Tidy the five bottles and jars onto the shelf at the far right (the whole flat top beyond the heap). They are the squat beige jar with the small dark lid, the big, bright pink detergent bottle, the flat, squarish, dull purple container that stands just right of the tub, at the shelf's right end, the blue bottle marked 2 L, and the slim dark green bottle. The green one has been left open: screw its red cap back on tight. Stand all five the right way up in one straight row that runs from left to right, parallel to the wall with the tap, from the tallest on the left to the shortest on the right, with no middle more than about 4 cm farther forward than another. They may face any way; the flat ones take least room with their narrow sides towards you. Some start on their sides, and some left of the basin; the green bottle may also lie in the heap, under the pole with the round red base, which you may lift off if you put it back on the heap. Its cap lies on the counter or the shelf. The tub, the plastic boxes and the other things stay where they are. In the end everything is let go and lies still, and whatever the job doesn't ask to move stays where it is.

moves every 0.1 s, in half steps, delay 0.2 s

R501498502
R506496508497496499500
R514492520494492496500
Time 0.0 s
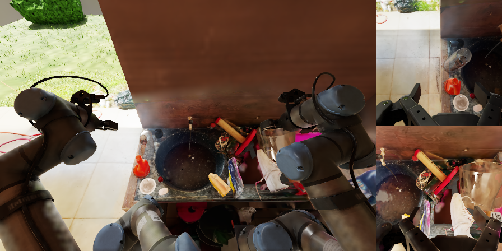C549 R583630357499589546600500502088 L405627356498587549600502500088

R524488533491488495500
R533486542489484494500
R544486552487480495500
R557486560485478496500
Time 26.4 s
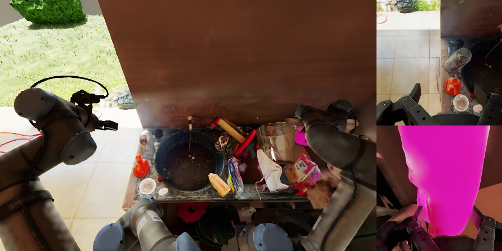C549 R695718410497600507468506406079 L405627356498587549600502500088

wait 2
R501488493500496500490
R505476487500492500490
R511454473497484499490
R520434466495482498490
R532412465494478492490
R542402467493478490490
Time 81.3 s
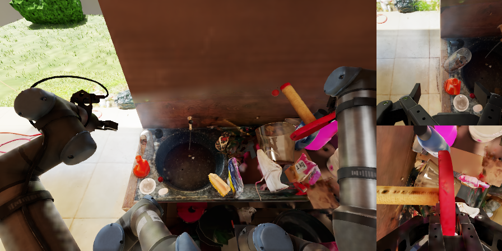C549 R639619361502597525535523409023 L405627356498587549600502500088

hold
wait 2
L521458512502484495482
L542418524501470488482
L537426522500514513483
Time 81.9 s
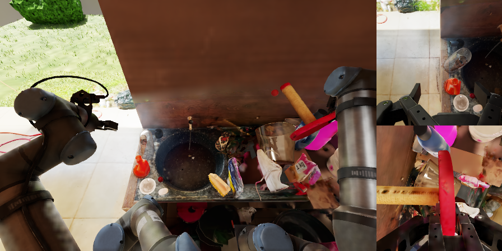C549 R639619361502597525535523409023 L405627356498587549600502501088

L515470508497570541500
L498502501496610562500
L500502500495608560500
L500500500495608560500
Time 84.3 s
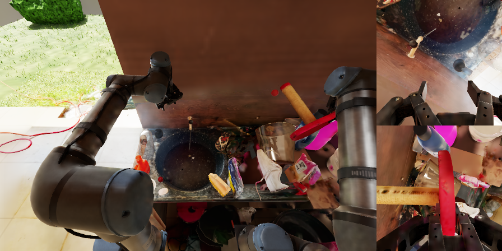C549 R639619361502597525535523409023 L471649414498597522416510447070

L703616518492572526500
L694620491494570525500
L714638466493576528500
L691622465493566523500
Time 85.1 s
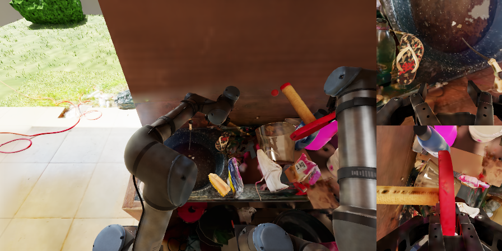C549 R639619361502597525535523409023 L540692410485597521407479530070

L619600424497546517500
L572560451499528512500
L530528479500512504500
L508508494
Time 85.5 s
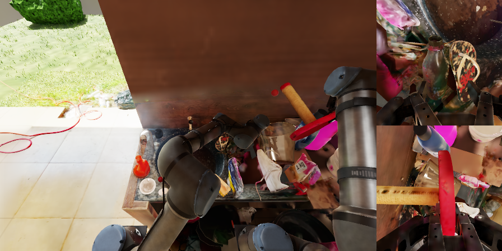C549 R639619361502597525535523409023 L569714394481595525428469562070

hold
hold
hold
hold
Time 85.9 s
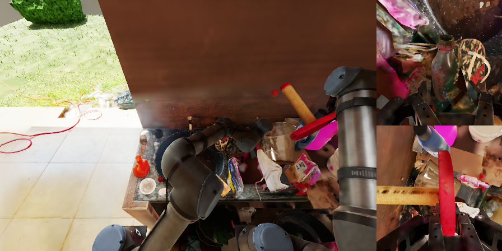C549 R639619361502597525535523409023 L571717393480595526431468565070

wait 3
L501500502
L499502503501500502500
L499504503502500504500
L498508501
L499512498500500504500
L497512499500502504500
L497512499501502506500
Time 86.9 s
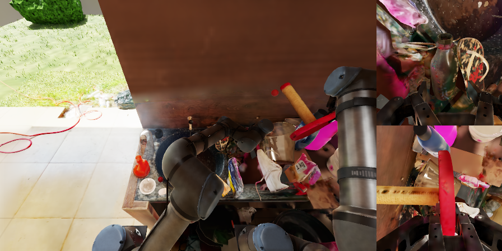C549 R639619361502597525535523409023 L571716393479594527431467564070

L497512499
L497514499500500504500
L497512499500500504500
L497512499
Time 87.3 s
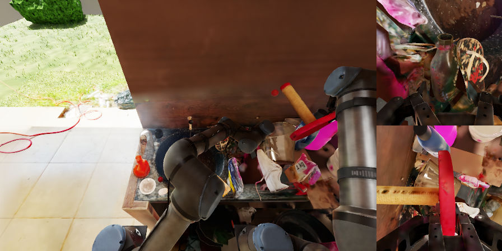C549 R639619361502597525535523409023 L571717393477593528432464565070

L497512499500500504500
L498512501
L498512501500502504500
L498510501500502504500
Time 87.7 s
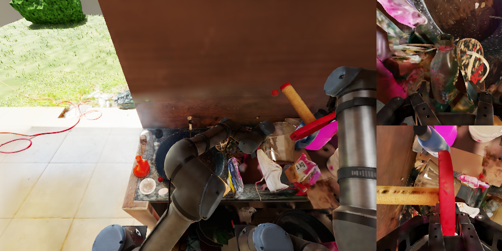C549 R639619361502597525535523409023 L571718393475593528433463564070

L497512499501502506500
L497512499
L497512499502500504500
L498512501502500504500
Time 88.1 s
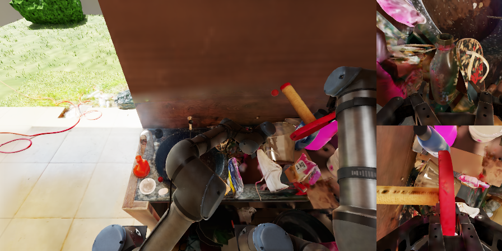C549 R639619361502597525535523409023 L571719393473592529435461565070

L497512499
L497514499501500506500
L497512499
L497512499501502506500
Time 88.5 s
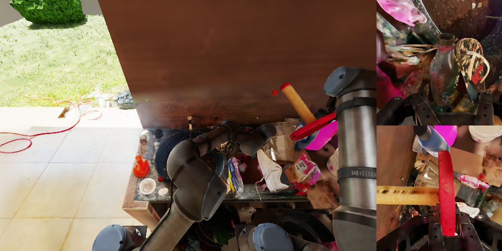C549 R639619361502597525535523409023 L570720394472591530435459564070

L497512499
L497512499500502504500
L497512499
L498512501
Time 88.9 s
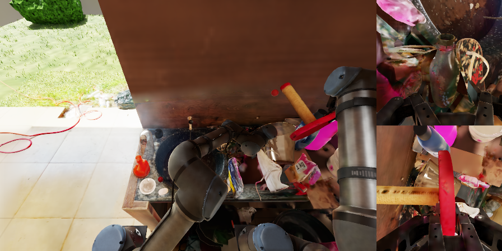C549 R639619361502597525535523409023 L570721394469590531437457564070

L498512501
L498512501
L496510502
L496512500
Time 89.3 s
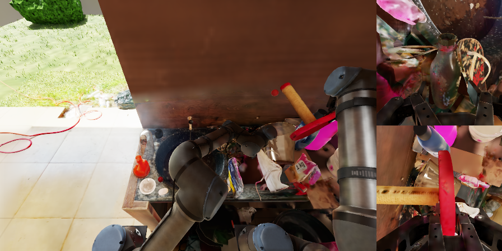C549 R639619361502597525535523409023 L570722394469590531437456564070

L494514501
L494514501
L495514503
L495514503
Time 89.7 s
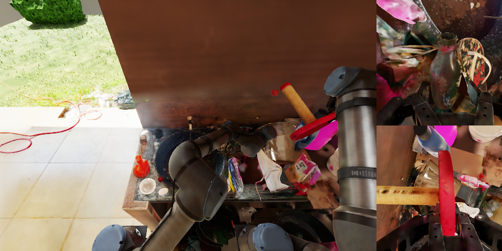C549 R639619361502597525535523409023 L570722394469590531437456564070

L496514502
L496512502
L496514500
L494512501
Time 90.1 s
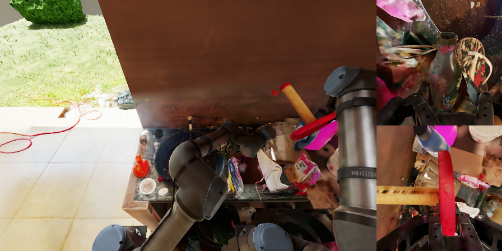C549 R639619361502597525535523409023 L570723394469590531437456564070

L494514501
L495514503
L496512502
L495512503
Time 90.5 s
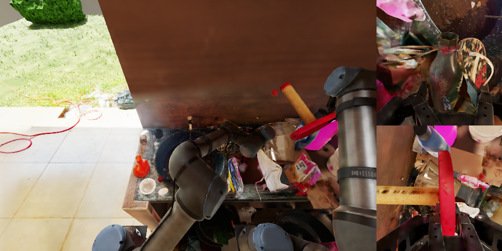C549 R639619361502597525535523409023 L569724395469590531437456564070

L495512503
L494514501
L496514500
L494514501
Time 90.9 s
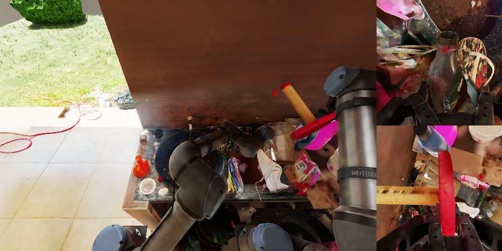C549 R639619361502597525535523409023 L569725395469590531437456564070

L495514503
L495512503
L496512500
L496512500
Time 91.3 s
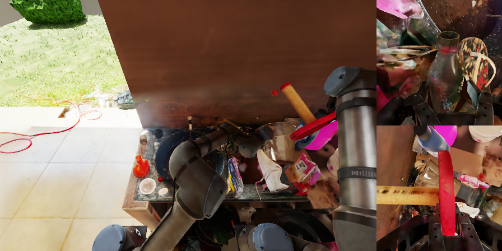C549 R639619361502597525535523409023 L569726395469590531437456564070

L494514501
L495514503
L495514503
L495514503
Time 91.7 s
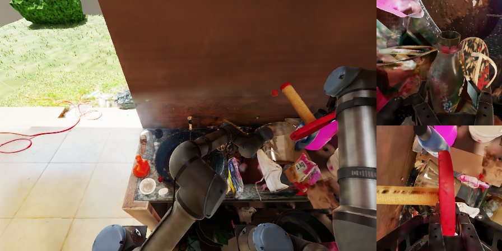C549 R639619361502597525535523409023 L569727396469590531437456564070

L495512503
L494512501
L496514500
L496514500
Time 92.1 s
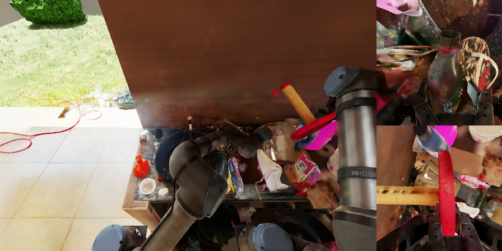C549 R639619361502597525535523409023 L568728396469590531437456564070

L496514502
L495512503
L494514501
L494510501
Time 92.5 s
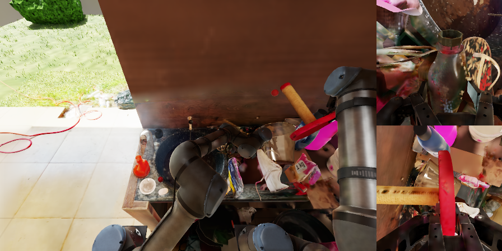C549 R639619361502597525535523409023 L568729396469590531437456564070

L496508500
L496508500
L497508499
L497506499
hold
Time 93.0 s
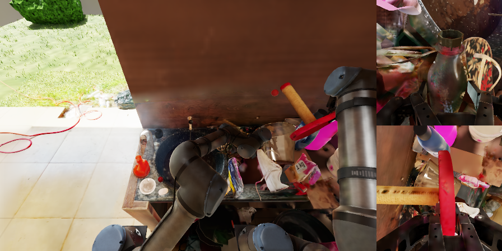C549 R639619361502597525535523409023 L568730396469590531437456565070

hold
hold
L500502500501500502460
L500502500501500502460
L498502501501500502460
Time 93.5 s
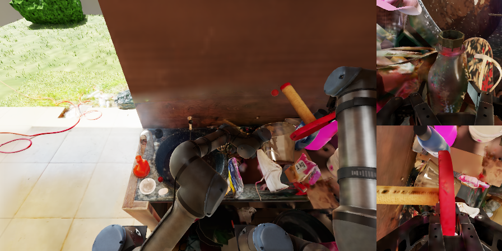C549 R639619361502597525535523409023 L567730396469590531438456565070

L498496501500498500460
L498496501500498500460
L498496501500498500460
hold
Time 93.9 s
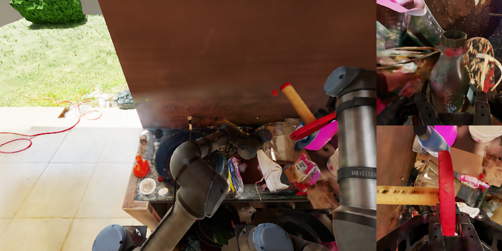C549 R639619361502597525535523409023 L568730395469590531438456565061

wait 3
L499484498
L500472496
L504434489
L508404485500500500460
L508374479504496498460
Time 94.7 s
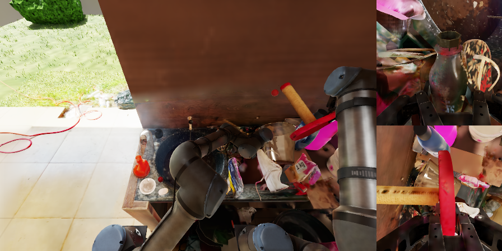C549 R639619361502597525535523409023 L568727395468590530438456564057

L502370475505490496460
L486368475509478491490
L475370474512468488490
L455376479515460484490
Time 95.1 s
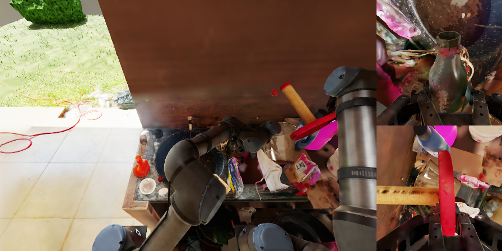C549 R639619361502597525535523409023 L568707391467590530435455561056

L442382485515460484490
L428390492516460486490
L420394495516462486490
L446434499525432477490
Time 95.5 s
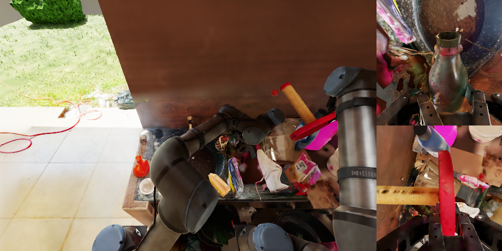C549 R639619361502597525535523409023 L560686388468590530419457540056

L476468500533406467490
L502496499540384459490
L502498499540386459490
L502496499543386460490
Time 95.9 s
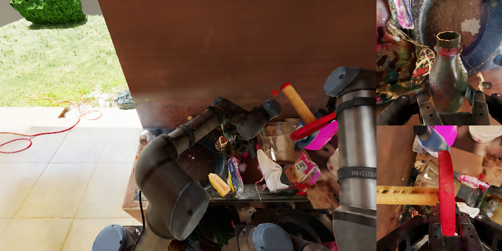C549 R639619361502597525535523409023 L551675388467589531406466501056

L502498499541386461490
L502498499541386461490
L502498499540386459490
L502496499540384459490
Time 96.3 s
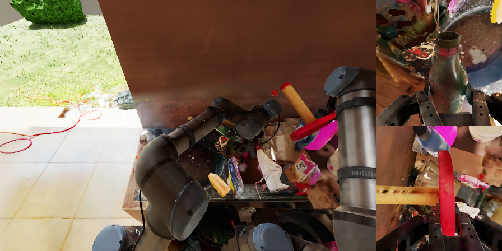C549 R639619361502597525535523409023 L551675387468589531434502425056

L500496500540384459490
L500496500526428475490
L500498500511470490490
hold
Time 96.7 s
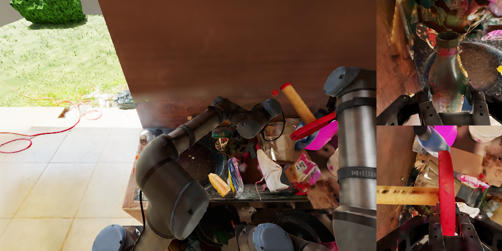C549 R639619361502597525535523409023 L551675387468590530495530405056

hold
hold
hold
hold
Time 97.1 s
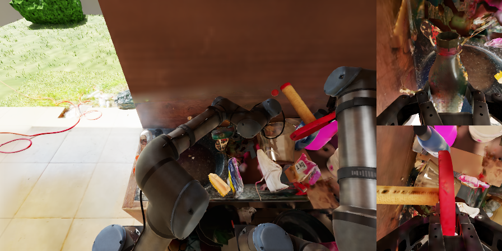C549 R639619361502597525535523409023 L551675387468590530509535407056

L493488510505496496490
L470456539517482483490
L432410576532460469490
L389362607547440454490
L349324621559426442490
L313296619567418431490
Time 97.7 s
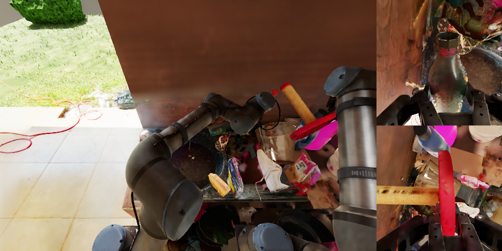C549 R639619361502597525535523409023 L544665396474589537528544415056

L369360570545444455490
L355354553546444452490
L327334541556438445490
L344354535550446452490
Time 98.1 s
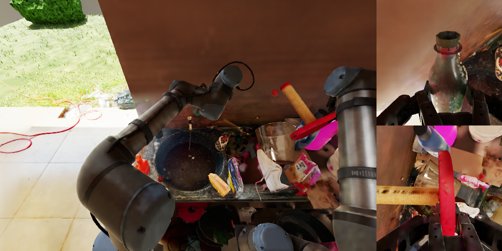C549 R639619361502597525535523409023 L518636414483580557573549453056

L352364510548452456490
L344362493550452452490
L305330479563442442490
L353370469549458455490
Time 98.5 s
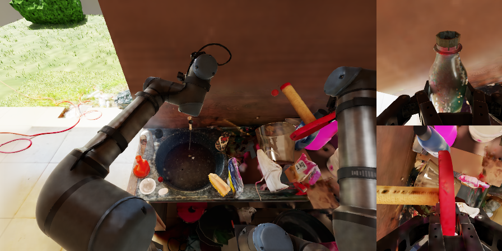C549 R639619361502597525535523409023 L489608419482563576595530497056

L408420474531476472490
L460466486514490487490
L491494495
hold
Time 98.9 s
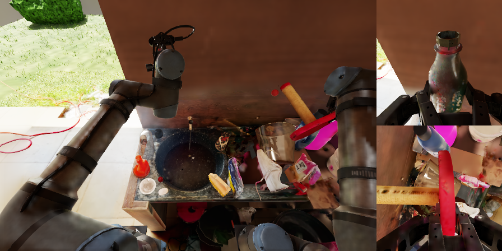C549 R639619361502597525535523409023 L464586415477545586597501526056

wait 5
R481512516500494500490
R429540551500478500490
R357578591502454499490
R293604606502438499490
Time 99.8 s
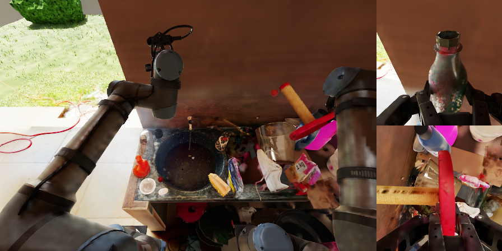C549 R637621363501597525537523410023 L463586415477545586597500526056

R270612590500434500490
R289598559500442500490
R353568531500458500490
R430530511500480500490
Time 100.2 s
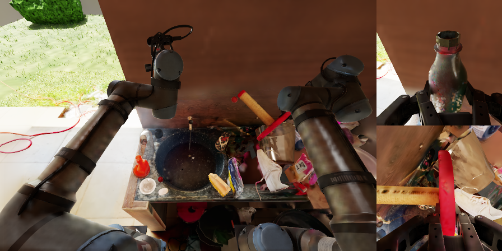C549 R602639380493597524566523429023 L463586415477545586597500526056

R483506501
hold
hold
hold
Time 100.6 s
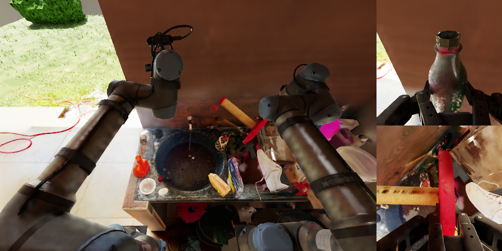C549 R588645383489597523575523439023 L463586415477545586597500526056

hold
R502514508
R502550528
R503604549
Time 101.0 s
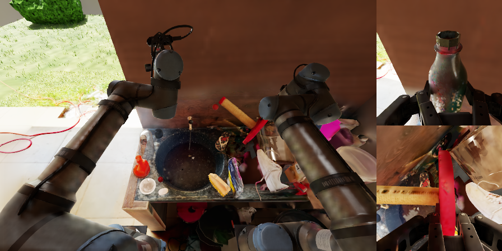C549 R588645383489597523575523439023 L463586415477545586597500526056

R504652560
R507678557
R507684543
R509672524
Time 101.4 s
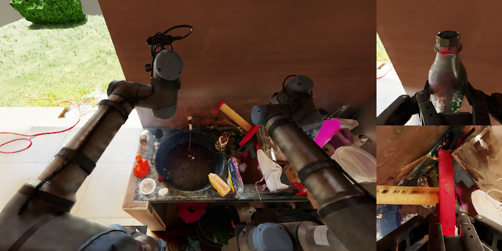C549 R589664391489597523575523438023 L463586415477545586597500526056

R507640510
R505592502
R502542499
R502512499
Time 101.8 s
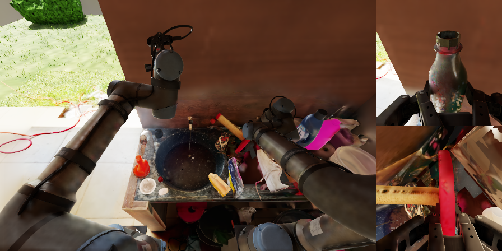C549 R590693396489597523575523438023 L463586415477545586597500526056

hold
hold
hold
hold
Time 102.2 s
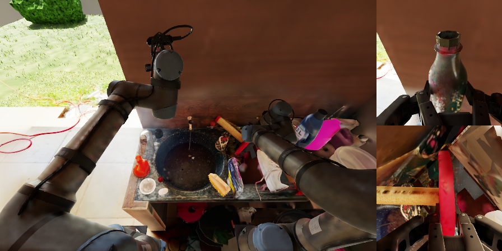C549 R591696396489597523575523438023 L463586415477545586597500526056

hold
R502512504
R503522507
R503526507
R500520504
R499512503
R499506503500500500523
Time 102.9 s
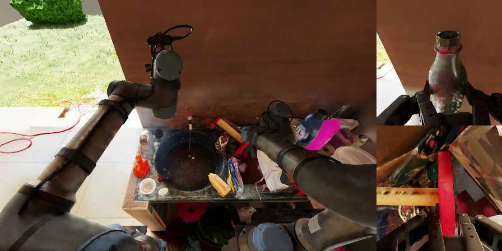C549 R591699397489597523575523438024 L463586415477545586597500526056

R500506500500500500522
R499506498500500500522
R499504498500500500516
R501502497
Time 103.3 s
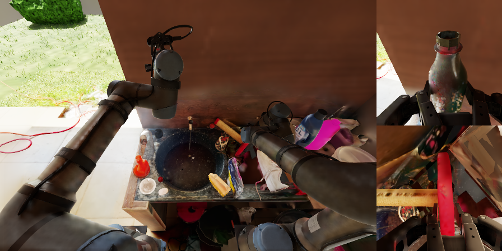C549 R591700397489597524575523439037 L463586415477545586597500526056

R499502498
hold
hold
hold
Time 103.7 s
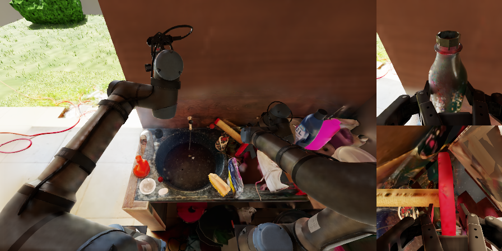C549 R591701397489597523575523439046 L463586415477545586597500526056

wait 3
R505460491
R509422481
R510386460501484497506
R505386445503468496506
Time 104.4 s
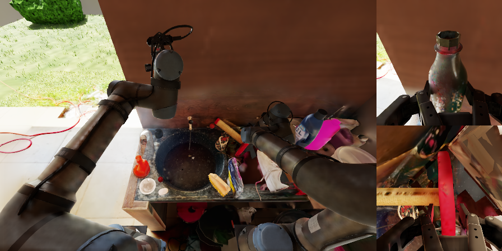C549 R591698396489597523575523438046 L463586415477545586597500526056

R501424460501472497506
R501466484502488499500
R501496502
hold
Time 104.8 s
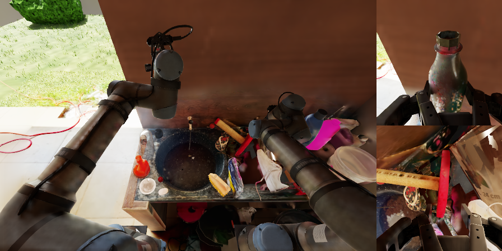C549 R592681388488597522584522450052 L463586415477545586597500526056

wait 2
R492500502500496500500
R465508510498484496500
R423518520499466494500
R379530530498446490500
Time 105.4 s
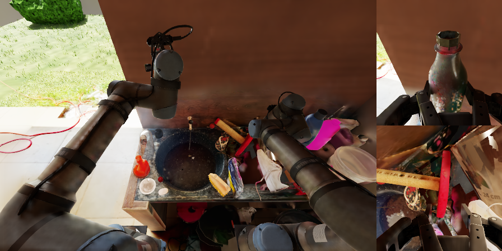C549 R591681389488597522585522451052 L463586415477545586597500526056

R341538533499430489500
R307548526499416487500
R278554511500404487500
R257560490499394485500
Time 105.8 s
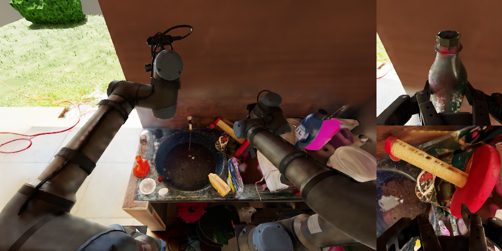C549 R569687393487598516597516483052 L463586415477545586597500526056

R241564467499388485500
R236570441499384485500
R237572416500382487500
R250572392502384486500
